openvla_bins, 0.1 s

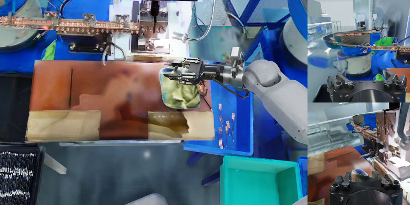R 40 -108 897, -94 -10 34, 28 -80 53, 44. L -535 57 706, -8 -79 61, 99 -3 10, 88. Camera 866, 7 -39 -92

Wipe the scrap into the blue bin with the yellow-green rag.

135 129 127 128 127 127 109 128 128 128 128 128 128 255
